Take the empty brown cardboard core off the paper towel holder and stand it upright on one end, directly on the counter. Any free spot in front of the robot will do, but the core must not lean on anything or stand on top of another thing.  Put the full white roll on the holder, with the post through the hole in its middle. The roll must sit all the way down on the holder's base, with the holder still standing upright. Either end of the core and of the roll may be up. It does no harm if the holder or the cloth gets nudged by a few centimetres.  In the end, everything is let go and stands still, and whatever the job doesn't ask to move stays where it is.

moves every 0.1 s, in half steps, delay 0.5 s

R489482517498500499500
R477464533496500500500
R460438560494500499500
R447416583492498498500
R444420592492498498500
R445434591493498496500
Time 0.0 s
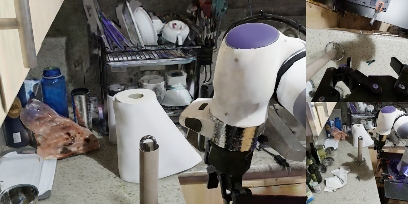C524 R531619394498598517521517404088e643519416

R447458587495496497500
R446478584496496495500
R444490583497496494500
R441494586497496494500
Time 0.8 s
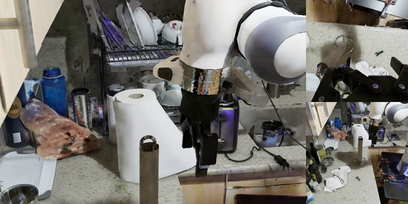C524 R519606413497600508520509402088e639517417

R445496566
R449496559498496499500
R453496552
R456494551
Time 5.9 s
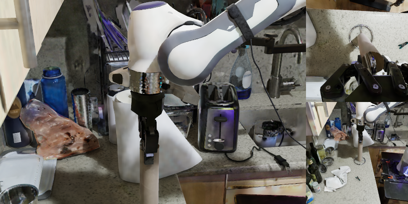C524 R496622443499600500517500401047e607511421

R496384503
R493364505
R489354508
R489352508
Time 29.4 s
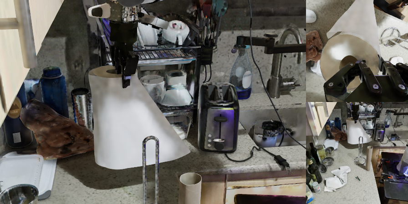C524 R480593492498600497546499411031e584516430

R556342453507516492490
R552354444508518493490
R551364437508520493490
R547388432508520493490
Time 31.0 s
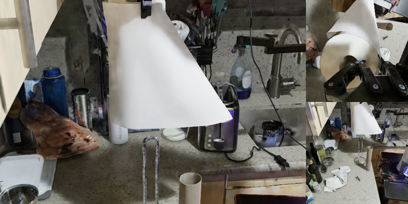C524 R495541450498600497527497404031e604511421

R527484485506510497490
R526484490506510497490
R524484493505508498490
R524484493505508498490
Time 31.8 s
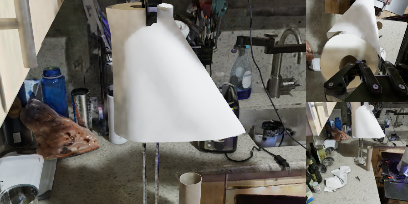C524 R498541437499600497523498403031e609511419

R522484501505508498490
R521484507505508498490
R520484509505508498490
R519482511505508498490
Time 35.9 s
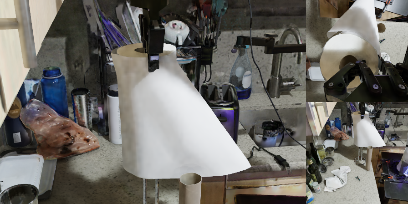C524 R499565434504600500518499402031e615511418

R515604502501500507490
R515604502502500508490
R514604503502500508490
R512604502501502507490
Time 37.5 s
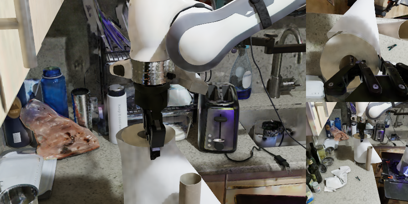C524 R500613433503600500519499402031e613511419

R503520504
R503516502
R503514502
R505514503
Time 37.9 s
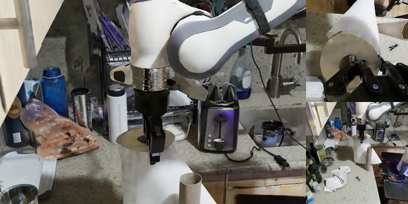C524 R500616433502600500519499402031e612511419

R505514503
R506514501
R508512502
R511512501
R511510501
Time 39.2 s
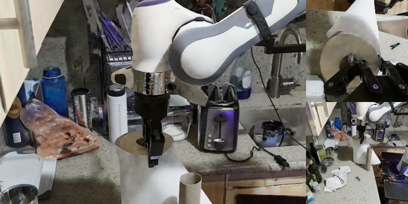C524 R499618433499600500519500402031e612511419

R509510500
R509510500499500497514
R509510500499500497511
R511510501499500497511
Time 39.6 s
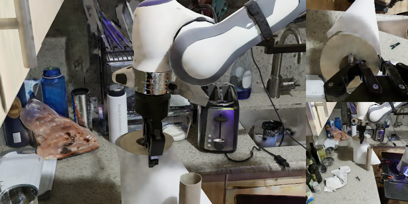C524 R499618433499600500519500402031e612511419

R509510500
R508508502
R508508502
R508508502
R508508502
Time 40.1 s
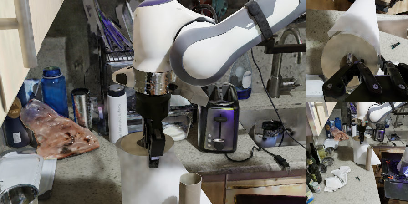C524 R499618433499600500519500402040e613511419

R508508502
R506508501
R506508501
R506482501
R506456501
R508428502
R509398500
R523376497499500497540
R537364491501500498540
R553370486501500498540
R563376485501500498533
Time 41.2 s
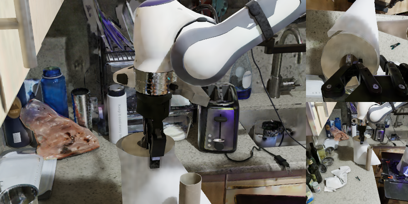C524 R500618433499600500518500402042e614511419

R549408486501500498523
R532436488501500498514
R515460490
R508476490
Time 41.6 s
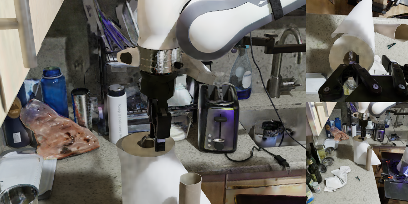C524 R503605434499600499518499402060e620512418

R505480491
R503480490
R501480494
R498482495
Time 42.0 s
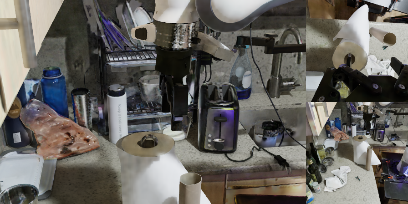C524 R509594433498600499518499402088e630514418

R497486498
R497494501
hold
hold
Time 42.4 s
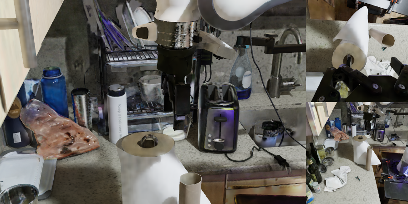C524 R510594432500600499519499402088e630514418

R499504502
R499504502
hold
hold
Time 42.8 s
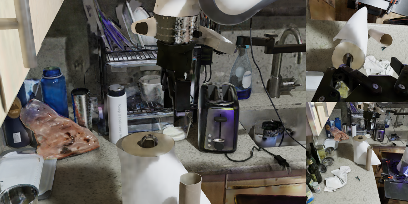C524 R510591432500600499519499402088e630514417

hold
hold
hold
hold
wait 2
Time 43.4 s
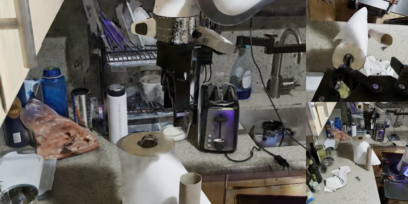C524 R510592432500600499518499402088e630514417

hold
hold
hold
hold
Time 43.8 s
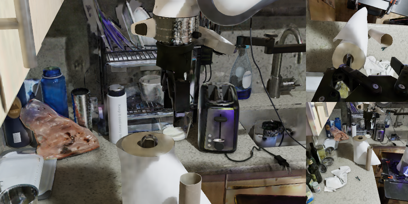C524 R510592432501600499518499402088e630514417

hold
hold
hold
hold
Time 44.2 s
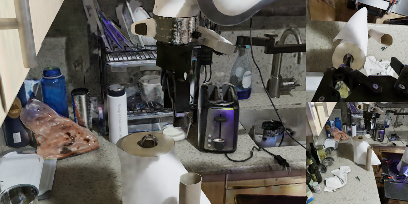C524 R510592432500600499518499402088e630514417

done
